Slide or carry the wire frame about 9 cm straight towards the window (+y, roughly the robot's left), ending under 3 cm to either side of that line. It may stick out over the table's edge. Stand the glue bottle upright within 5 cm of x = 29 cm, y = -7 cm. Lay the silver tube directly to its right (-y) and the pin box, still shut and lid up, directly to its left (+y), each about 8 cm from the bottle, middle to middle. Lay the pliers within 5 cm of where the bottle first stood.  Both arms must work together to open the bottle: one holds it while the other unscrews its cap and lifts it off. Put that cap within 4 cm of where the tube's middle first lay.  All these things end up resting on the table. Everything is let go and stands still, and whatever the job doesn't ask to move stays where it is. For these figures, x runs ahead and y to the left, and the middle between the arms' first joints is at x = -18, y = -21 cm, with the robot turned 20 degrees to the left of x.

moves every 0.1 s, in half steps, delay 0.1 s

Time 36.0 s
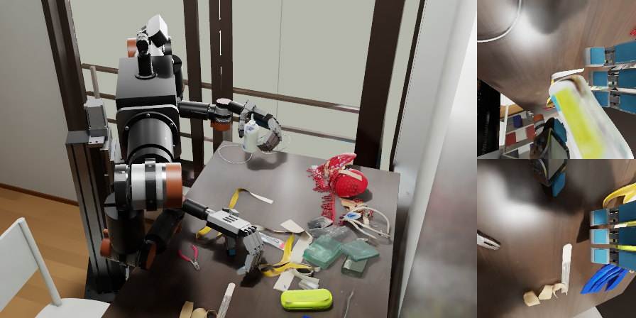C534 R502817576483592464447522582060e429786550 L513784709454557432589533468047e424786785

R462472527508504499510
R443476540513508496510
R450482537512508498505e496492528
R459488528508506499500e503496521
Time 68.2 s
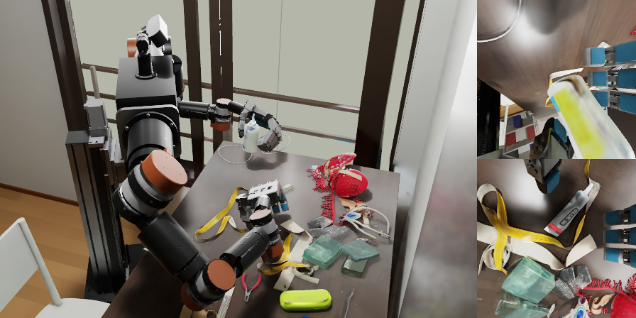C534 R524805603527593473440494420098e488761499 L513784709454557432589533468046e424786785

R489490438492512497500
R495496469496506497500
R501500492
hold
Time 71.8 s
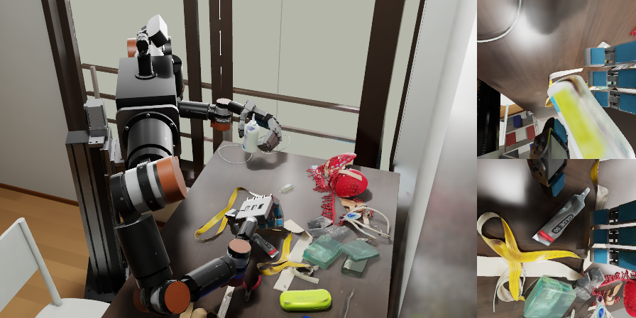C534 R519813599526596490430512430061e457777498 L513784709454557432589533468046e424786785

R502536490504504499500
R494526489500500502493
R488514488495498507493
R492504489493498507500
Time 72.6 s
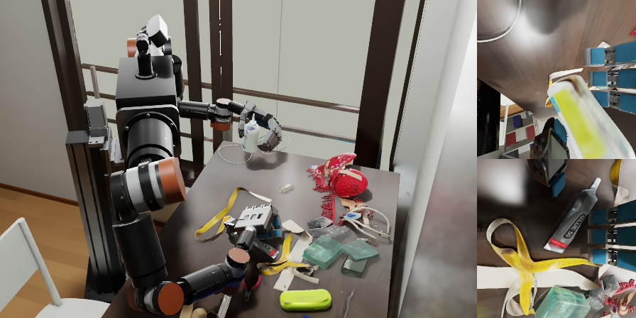C534 R517819595523597488429508430056e454777498 L513784709454557432589533468046e424786785

hold
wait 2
R502502512500498502493
R502506525500494502493
R502506527500492500494
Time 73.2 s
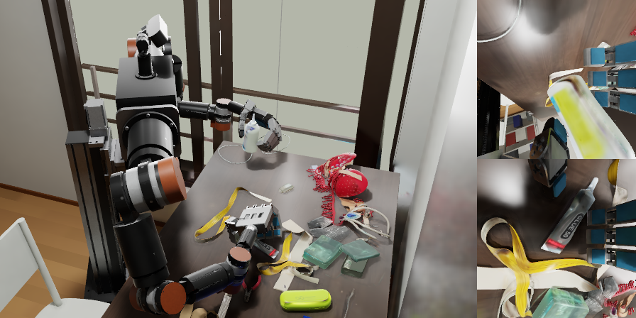C534 R517820597522597488430507429050e456777499 L513784709454557432589533468046e424786785

R502506527500494500494
R505510521500498500489
R506512515500500500489
R503508507500500500487
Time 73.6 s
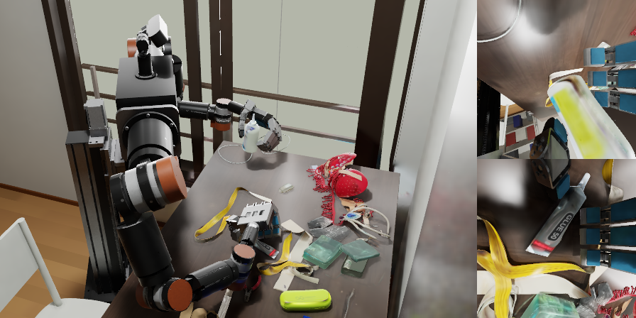C534 R518822602522597488432507427030e459779502 L513784709454557432589533468046e424786785

R500502502500500500486
hold
hold
R500496500
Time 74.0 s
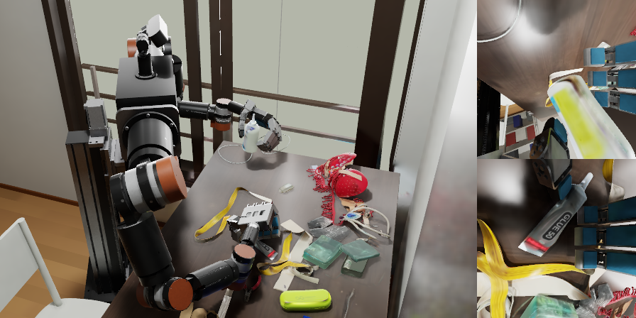C534 R518822602522597488432507427017e459779503 L513784709454557432589533468046e424786785

R500492500
R500480500
R500470500
R502464498
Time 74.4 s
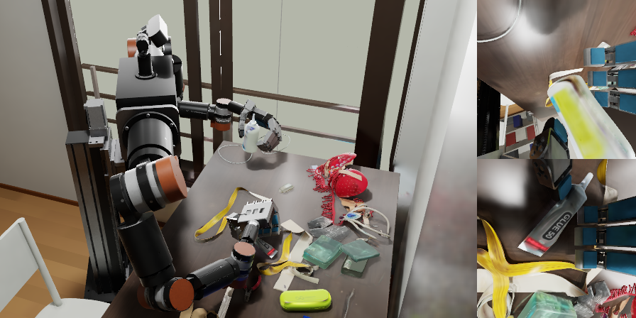C534 R518819603522597489432507427017e461778502 L513784709454557432589533468046e424786785

R502458498
R502466500
R502476500
R500488498
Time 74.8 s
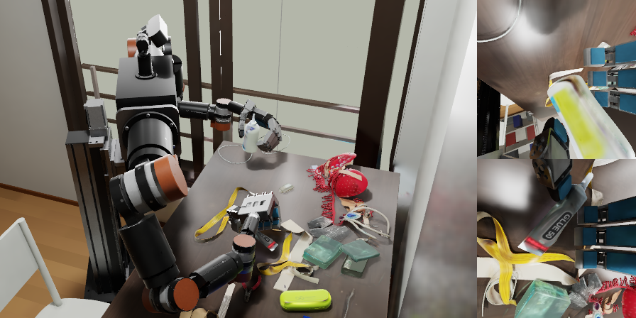C534 R518811603522597489432507427017e464775498 L513784709454557432589533468046e424786785

hold
hold
hold
R503500509500496498500
R506500517500494498500
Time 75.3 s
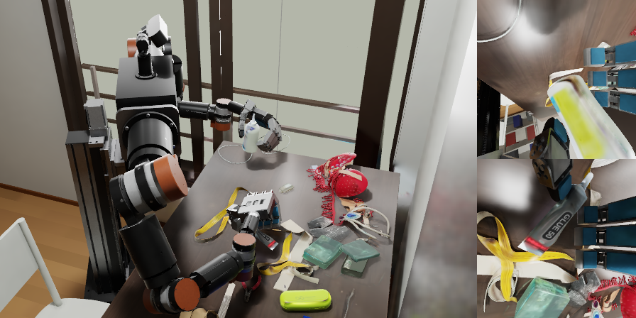C534 R518810603523597489433507426017e466775498 L513784709454557432589533468046e424786785

R513498534498490498500
R519498549499486496500
R525496562499482496500
R527494573497480495500
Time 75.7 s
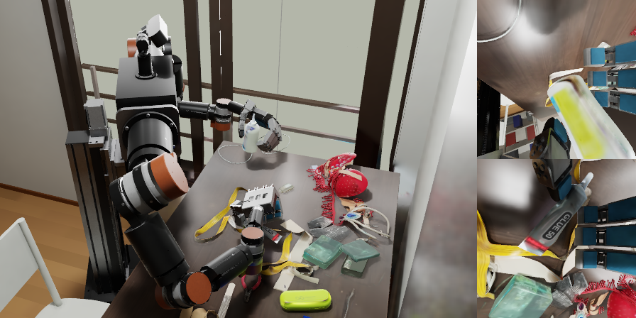C534 R521811611526596490440508420017e474775506 L513784709454557432589533468046e424786785

R533494578497478493500
R530498579497476493500
R530498579497478493500
R530500579497478493500
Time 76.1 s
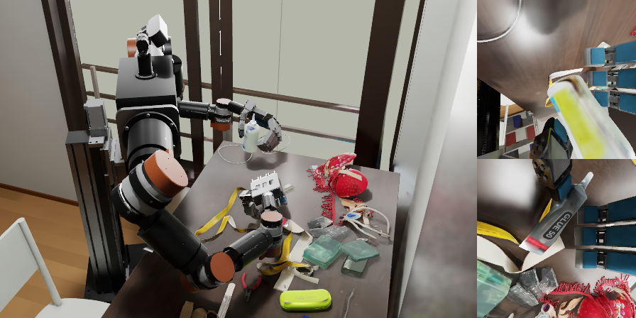C534 R528810628532595492455507411017e489772523 L513784709454557432589533468046e424786785

R525506573497480495500
R522508566499482496500
R515516547499488496500
R509526532498492498500
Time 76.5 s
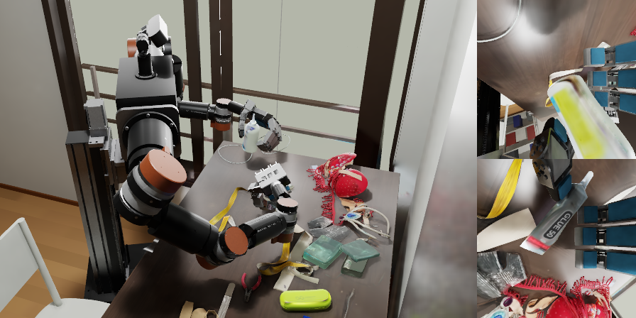C534 R533813643536593495469507405017e497768541 L513784709454557432589533468046e424786785

R504532517
R499532504
R498526500
R498520502
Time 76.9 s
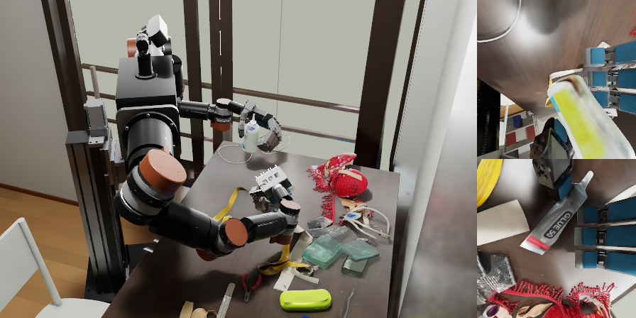C534 R534819645537593496472507404017e497767549 L513784709454557432589533468046e424786785

R500508500500500502522
R501496496500500502522
R501488494500500500517
R501484494500500500511
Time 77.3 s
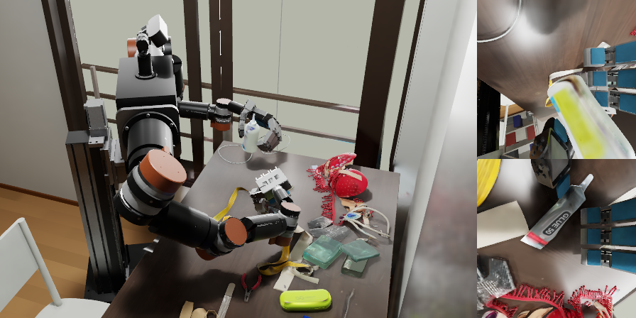C534 R534820645536593496472507404037e496767549 L513784709454557432589533468046e424786785

R503490496500500500505
hold
hold
hold
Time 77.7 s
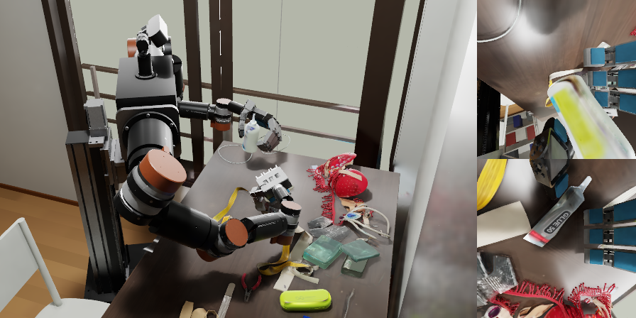C534 R534818644537593496472507404043e497767547 L513784709454557432589533468046e424786785

R500484500500502500500
R500466500
R502444500508516501507
R504428503514532504507
R501426496519544509500 L513502484503500492500
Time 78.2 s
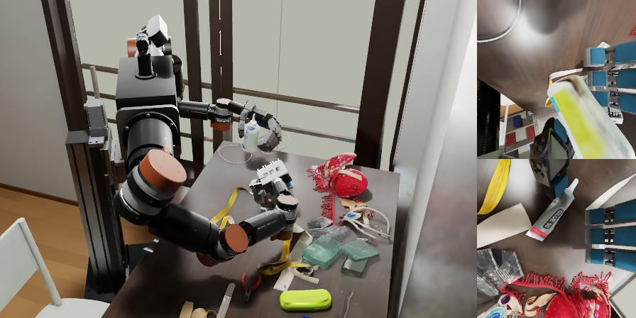C534 R535808645534594496462510408047e496769541 L513784709454557432589533468046e425786784

R499424492523554512500 L525504467508500485500
R493428479528554518508 L535506443508500485500
R487432468531550521508 L542510421510502487500
R481438465533548523500 L539512405509506497500
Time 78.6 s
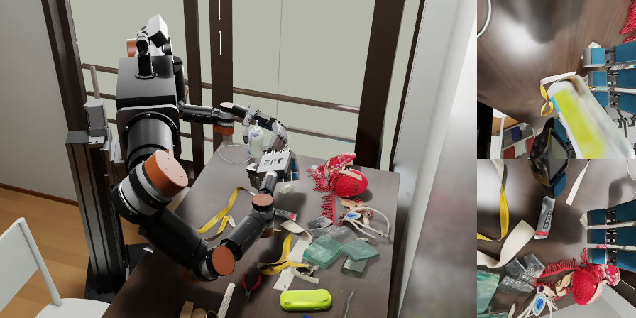C534 R534791642522598503427518434053e485776528 L520786699460566436592526470046e430786775

R477442464533548523500 L532516396505508505500
R472456482526552514500 L520520392505504505500
R466468499521556505500 L511524390506498503500
R460472510520558501500e375546590 L499526399509492495500
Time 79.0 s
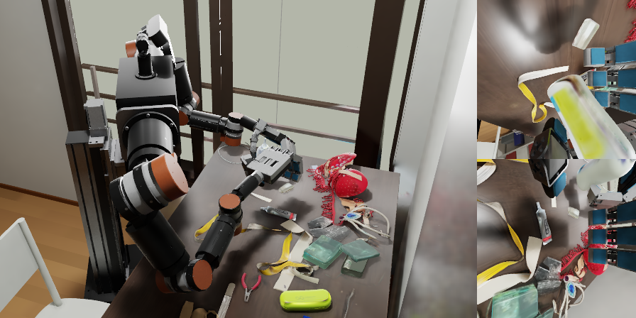C534 R530779636515597518405519474055e469783526 L526792676457569441590530469046e439785760

R459478518516558498500 L490528407512488490500
R467484517512544500500 L486524429507488491500
R476488514510532500500 L488516448503490492500
R489494508506516499500 L494506475
